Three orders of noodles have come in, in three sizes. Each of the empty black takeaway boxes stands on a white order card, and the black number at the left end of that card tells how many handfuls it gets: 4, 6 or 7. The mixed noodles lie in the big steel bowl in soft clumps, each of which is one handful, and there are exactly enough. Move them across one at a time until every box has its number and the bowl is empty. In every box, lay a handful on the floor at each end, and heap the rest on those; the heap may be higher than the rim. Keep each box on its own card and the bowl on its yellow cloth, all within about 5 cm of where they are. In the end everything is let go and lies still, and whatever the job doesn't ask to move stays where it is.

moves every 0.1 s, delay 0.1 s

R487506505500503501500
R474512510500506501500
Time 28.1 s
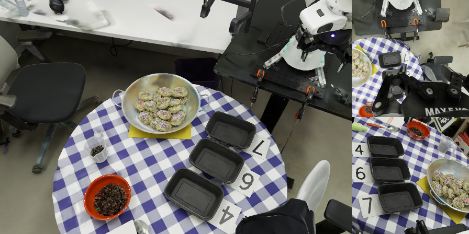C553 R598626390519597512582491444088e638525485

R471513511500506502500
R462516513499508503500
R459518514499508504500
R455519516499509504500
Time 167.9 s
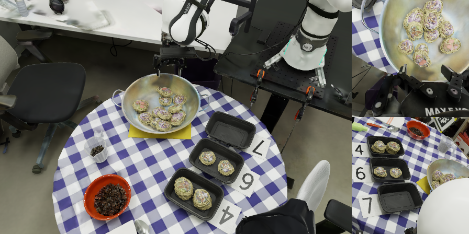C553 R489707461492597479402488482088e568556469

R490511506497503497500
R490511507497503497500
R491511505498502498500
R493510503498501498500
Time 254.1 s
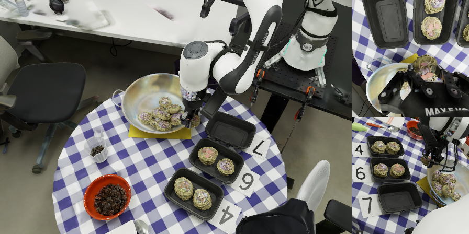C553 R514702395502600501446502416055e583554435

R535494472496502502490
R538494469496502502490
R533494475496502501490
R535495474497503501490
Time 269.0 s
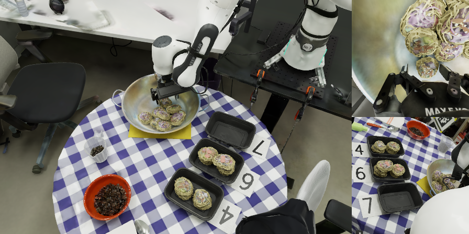C553 R487733448502600501405503468081e559581448

R490511501499500503460
R493509501499500502460
R496505500500500501460
R498501499500499500460
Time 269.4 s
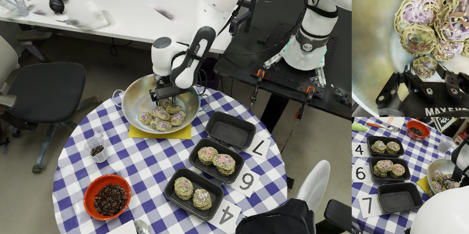C553 R484736448500600500405500468059e558583449

R501500499500500500460
R502501500500500499460
R502501500500500499460
R502501500500500499460
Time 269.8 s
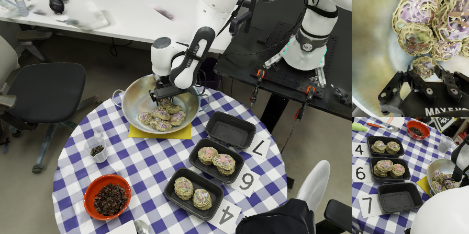C553 R484736448500600500405500468056e558583449

R502501500
R502501500
R502501500
R502501500
R502496500
R502492500
R502476500500498499490
R502460500500497499490
R503441500500490499490
R506427501500483499490
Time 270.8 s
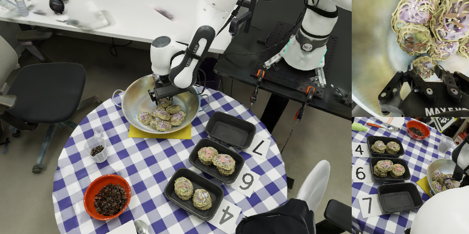C553 R482732448498600499406498465055e559579449

R510418502501478498490
R515416504502475497490
R519418506502475497490
R520420506502474497490
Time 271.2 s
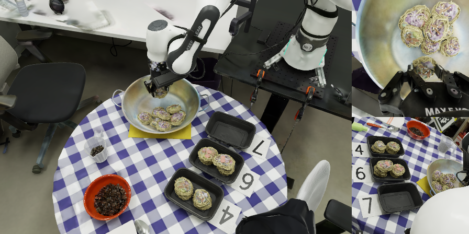C553 R479713446498600498417497444055e564568452

R521441507502482497490
R521461507502489498490
R520478508502495498490
R519489508503497497490
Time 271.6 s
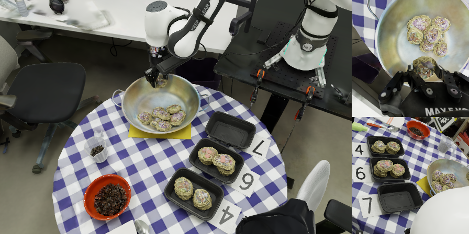C553 R480700446498600497426497433055e569558454

R516491508503498498490
R513490507503498498490
R511489505
R508489503
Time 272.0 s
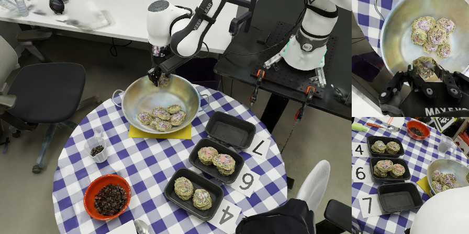C553 R483700448500600499427499431054e570557454

R505492500
R503496499
hold
R499503499
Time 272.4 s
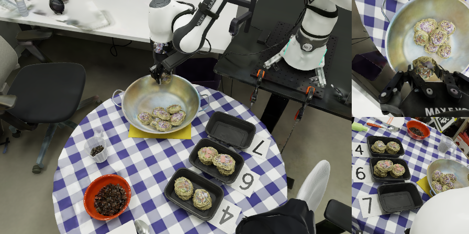C553 R485697448500600500428500431054e572554454

R498504500
R497503501
R497503501
R497503500
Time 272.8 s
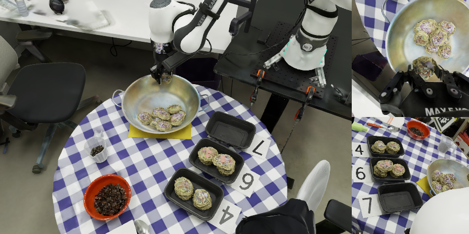C553 R485697448501600500427500431053e572554454

R497503500
R497503500
R497503500
R496502499
R496501499
R496501499
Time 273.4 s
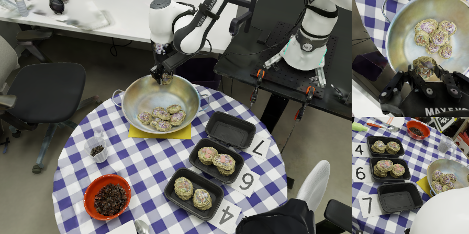C553 R485698448501600500427501431053e572555454

R497500499
hold
hold
hold
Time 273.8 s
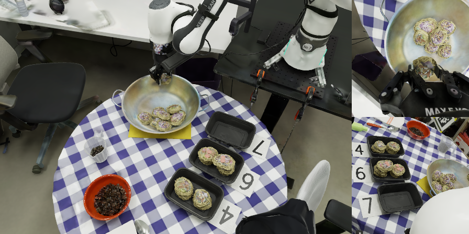C553 R484698448500600500427500431053e572555453

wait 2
R509501488
R516502475500498501490
R520502470
R525502463500497501490
R528501461500496502490
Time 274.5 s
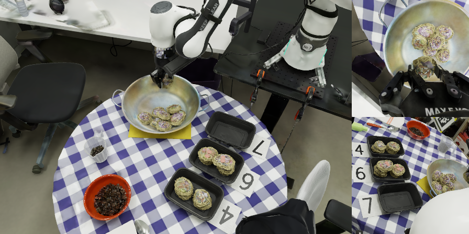C553 R487699442501600500428501430053e572555451

R530499460500496502490
R526497470500497502490
R527495470500497502490
R528494469500497502490
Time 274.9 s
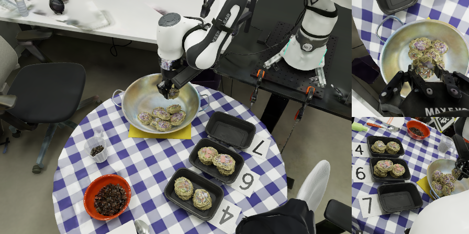C553 R493701430501600501431501428053e575555446

R530493465500496502490
R526493471499497502490
R527494470499497502490
R528494469499497502490
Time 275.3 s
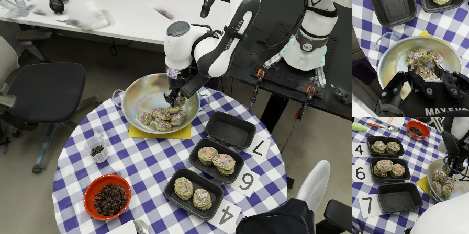C553 R499701420500600502433502426053e578554442

R530495466499496502490
R526494472499497502490
R527495470499497502490
R528495469500497502490
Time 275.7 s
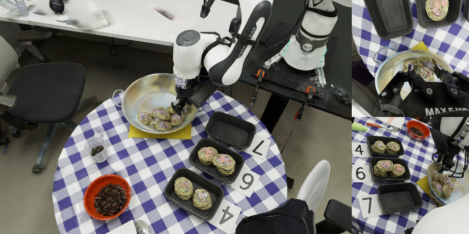C553 R506702410500600502436501423053e581553438

R530495465500496502490
R526494472499497502490
R526495471499497502490
R526496471499497502490
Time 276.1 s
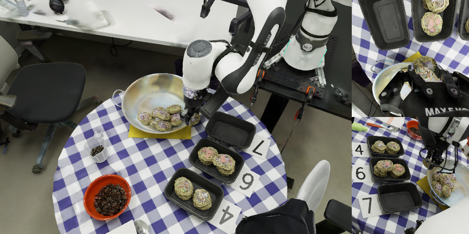C553 R513702398499600503439502421053e585553433

R528496467499496502490
R524496472499497502490
R525501471499497502490
R524506470500496502490
